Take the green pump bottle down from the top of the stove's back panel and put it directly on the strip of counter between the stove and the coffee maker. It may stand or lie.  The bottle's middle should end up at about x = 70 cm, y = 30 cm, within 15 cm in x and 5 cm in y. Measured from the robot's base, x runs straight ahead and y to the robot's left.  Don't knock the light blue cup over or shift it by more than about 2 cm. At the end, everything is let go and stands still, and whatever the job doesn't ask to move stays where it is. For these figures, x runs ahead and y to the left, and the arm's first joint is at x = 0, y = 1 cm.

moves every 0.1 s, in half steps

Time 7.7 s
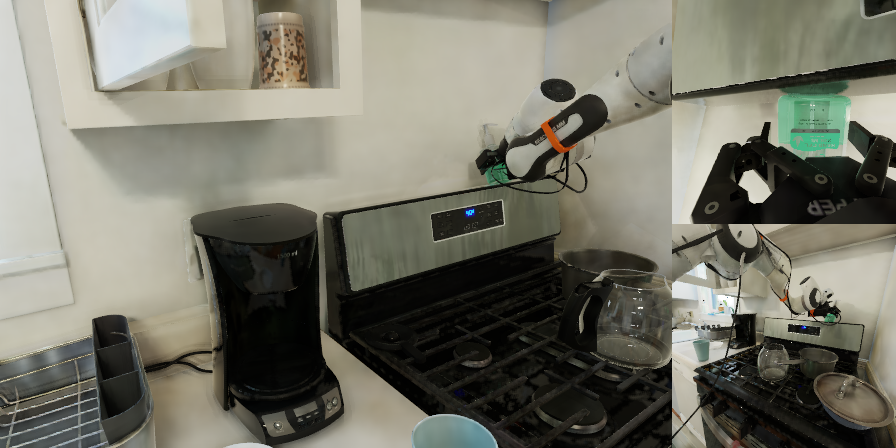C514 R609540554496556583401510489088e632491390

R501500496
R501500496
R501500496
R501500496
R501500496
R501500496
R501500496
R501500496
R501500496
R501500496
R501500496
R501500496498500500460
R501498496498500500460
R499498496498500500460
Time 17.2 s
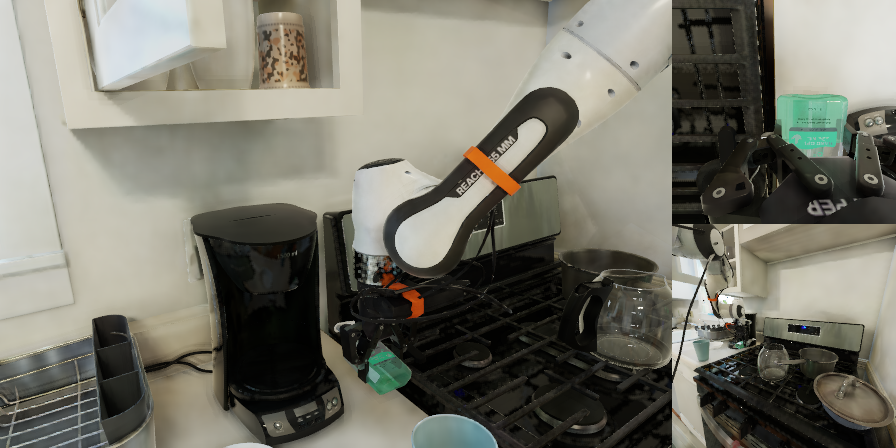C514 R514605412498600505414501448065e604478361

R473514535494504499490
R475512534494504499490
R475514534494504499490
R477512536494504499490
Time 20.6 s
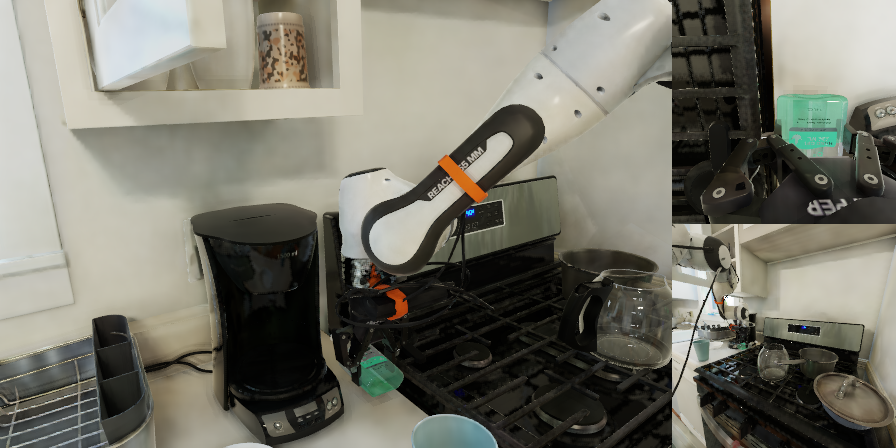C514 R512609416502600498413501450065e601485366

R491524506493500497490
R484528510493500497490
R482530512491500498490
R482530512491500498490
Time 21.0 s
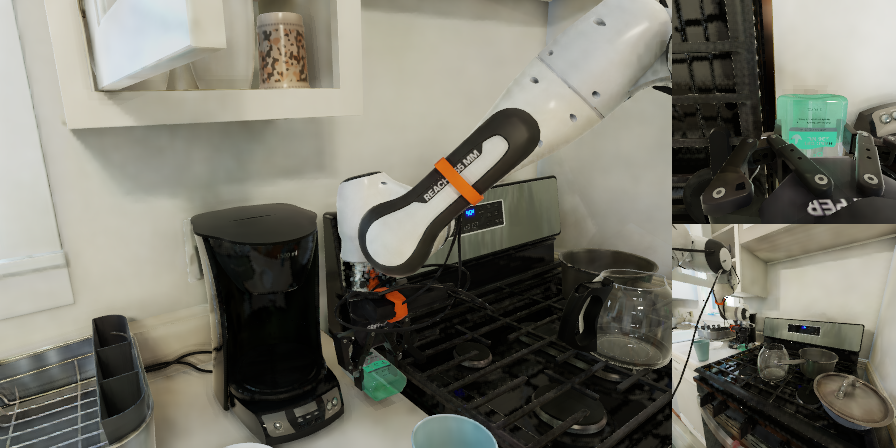C514 R513611415505600496413502451065e600486367

R480530513494500499490
R481530515
R483530514
R482530512
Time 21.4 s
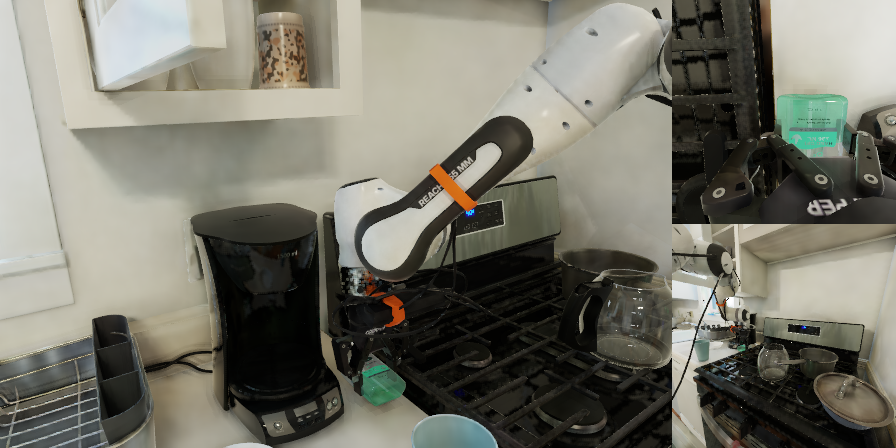C514 R512613415505600494413502451065e599488368

R482530512
R483528514
R483528514
R481528515
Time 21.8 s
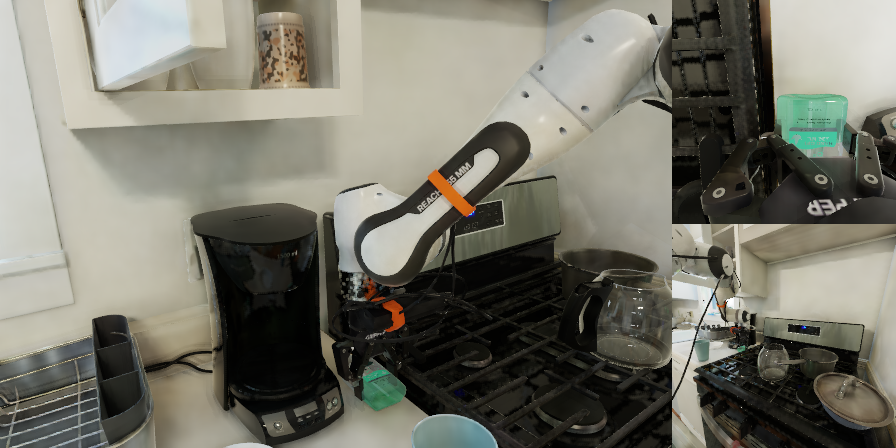C514 R512615415506600493413502451065e598489368

R481528515
R481532515
R481534515
R483538514
R500500500500500500490
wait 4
R500502500500500500514
R500502500500500500514
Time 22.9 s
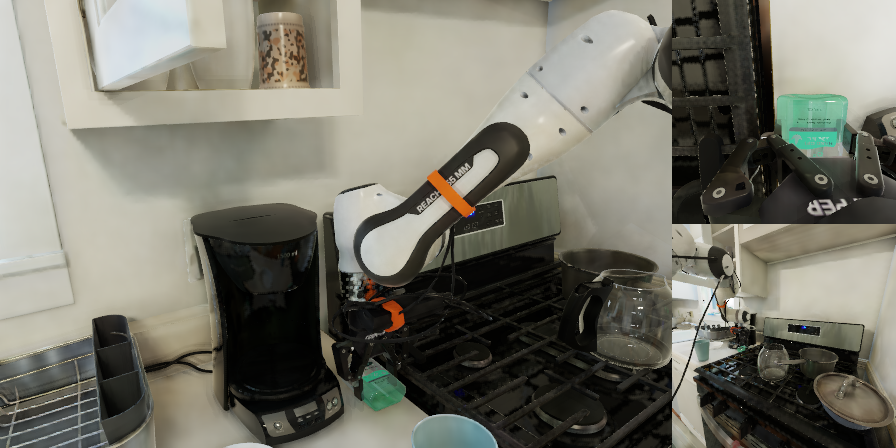C514 R512615415506600493413502451067e598490368

R500502500500500500514
R500502500500500500508
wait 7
R502486498504500501500
R503472495507500505500
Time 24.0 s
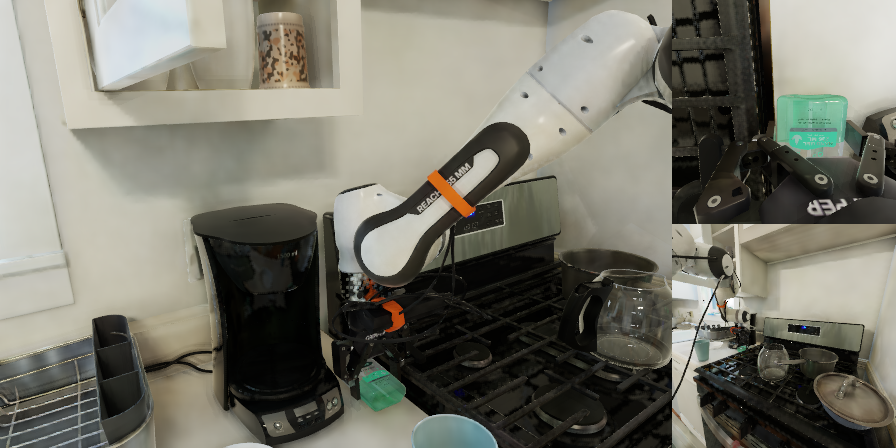C514 R512615415506600494413502451079e599489368

R508444490514500509500
R511422485524500513500
R522402472531502518500
R536390461537502518500
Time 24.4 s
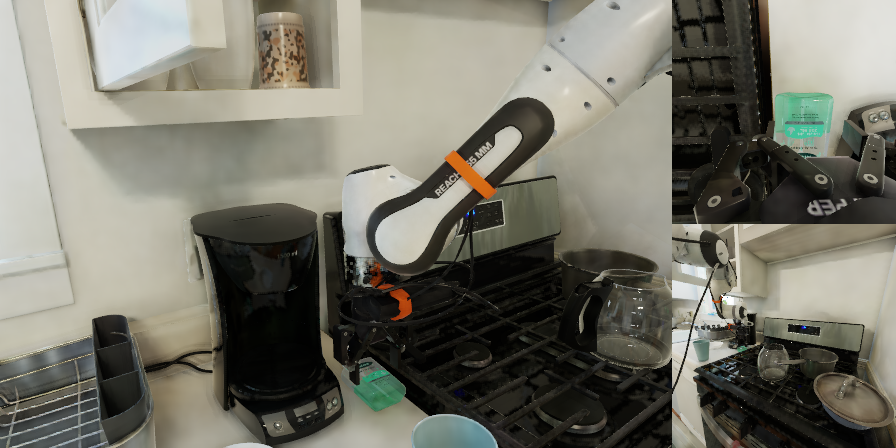C514 R512605413500600502413501450079e603480362

R554390449535502517500
R568394439533502517500
R571410443525502513500
R568426449521502512500
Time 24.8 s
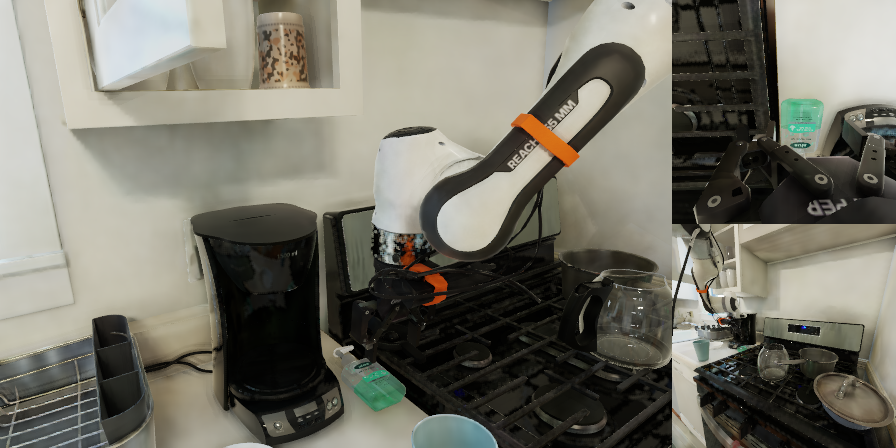C514 R519591405493599515413502451079e613466351

R548454466514502509500
R527474484510502506500
R511490493507500505500
R498498500505500505500
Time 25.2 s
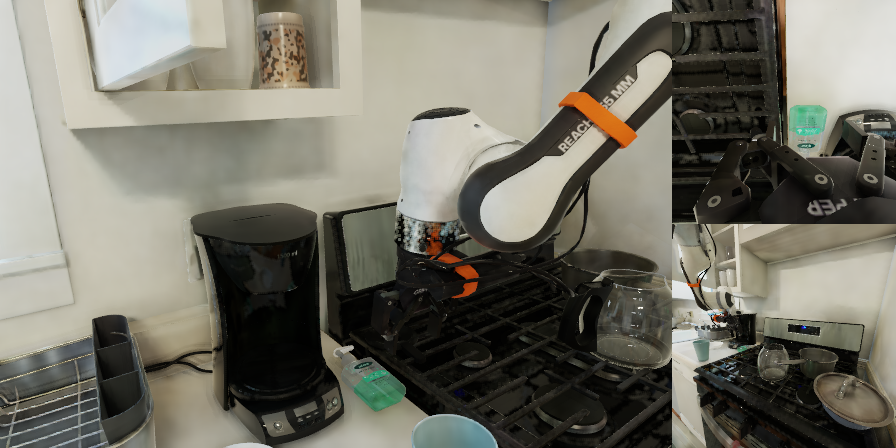C514 R525586402492598518413502451079e620461345

R493502504505500505500
R489500505505500505500
R490500502
R492500502
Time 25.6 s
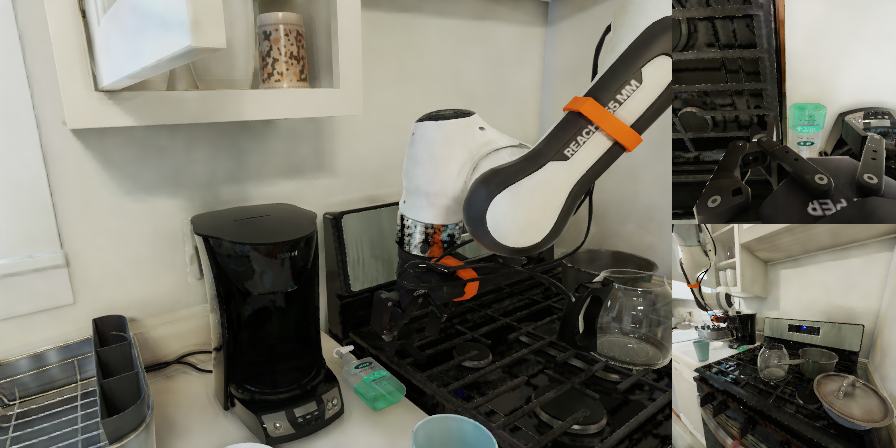C514 R524587402490597520413502451079e620461345

R496500501
hold
hold
hold
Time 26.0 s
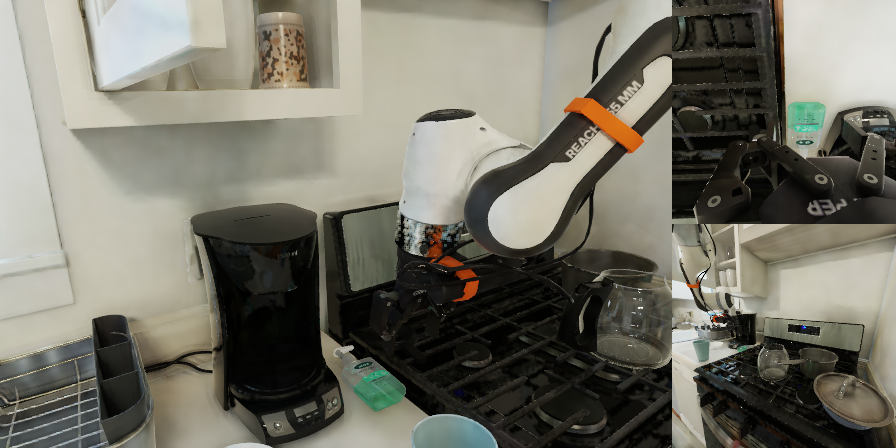C514 R524586402490597521413501451079e620461345

hold
hold
hold
hold
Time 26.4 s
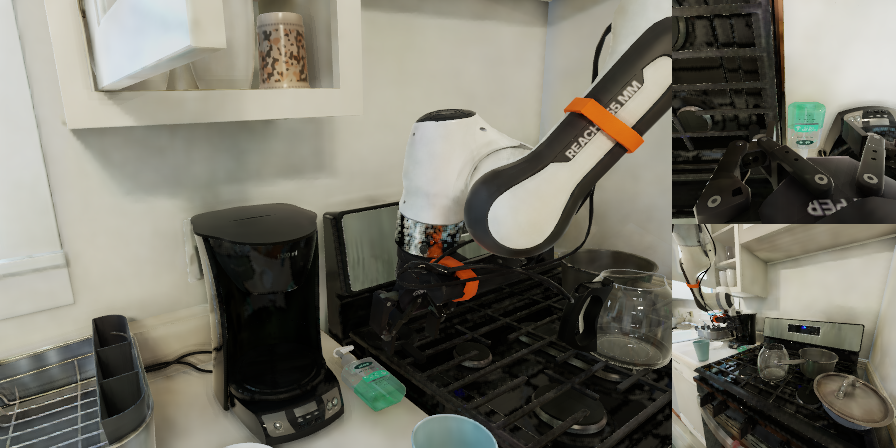C514 R524586402490597521413501451079e620461345

hold
hold
hold
hold
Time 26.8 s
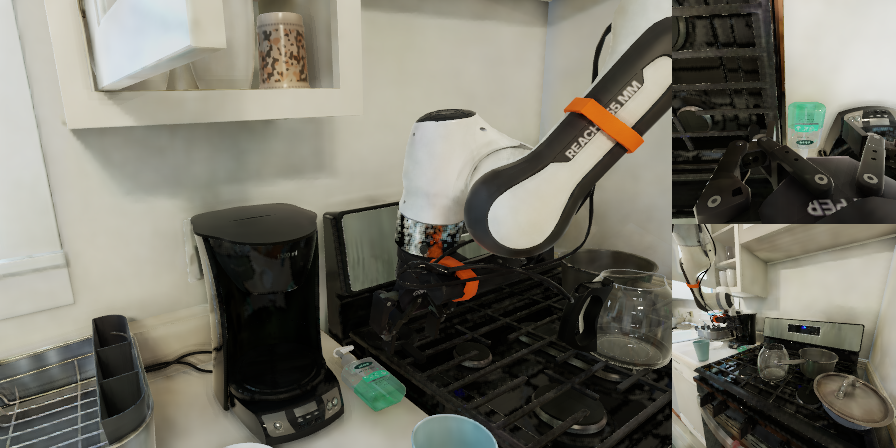C514 R524586402490597521413501451079e620461345

hold
hold
hold
hold
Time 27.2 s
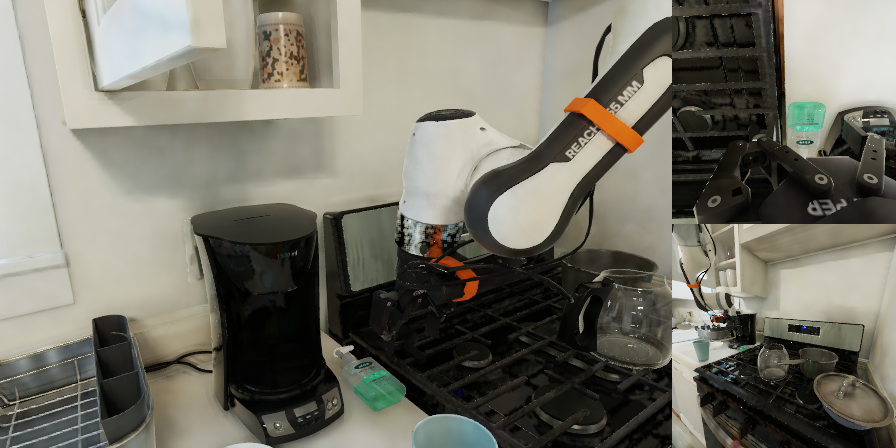C514 R524586402490597521413501451079e620461345

done
